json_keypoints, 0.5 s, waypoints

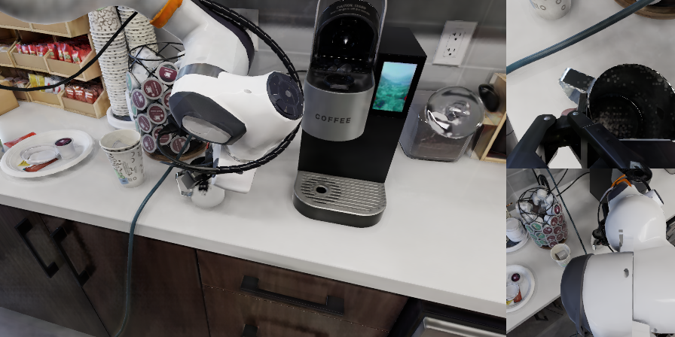R 552 -314 63, 30 57 -77, 88 -47 0, 70. Camera 68 -577 490, 77 23 -60, 30 -96 0
{"arm": {"points": [515.5, -381.7, 154.8, 512.0, -292.7, 62.6, 591.8, -334.8, 63.0]}}

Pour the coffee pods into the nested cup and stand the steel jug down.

{"arm": {"points": [513.8, -388.9, 147.1, 506.2, -295.7, 55.3, 597.7, -348.6, 54.7]}}
